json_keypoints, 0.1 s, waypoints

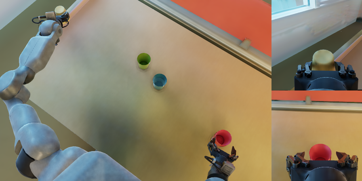R 475 -300 167, 76 8 -64, 11 -99 -1, 89. L 582 795 142, 60 56 -57, 68 -73 1, 61. Camera 117 -59 1322, 27 19 -94, 58 -81 0
{"right": {"points": [384.2, -310.3, 244.6, 469.7, -246.2, 167.6, 481.2, -354.1, 166.9]}, "left": {"points": [510.2, 728.3, 211.3, 610.1, 765.5, 142.8, 554.3, 824.9, 142.1]}}

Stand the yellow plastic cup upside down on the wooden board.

{"right": {"points": [394.3, -312.2, 227.4, 478.9, -246.3, 150.7, 491.4, -354.5, 148.9]}, "left": {"points": [520.6, 746.3, 204.8, 615.0, 789.5, 136.3, 570.0, 837.2, 135.8]}}
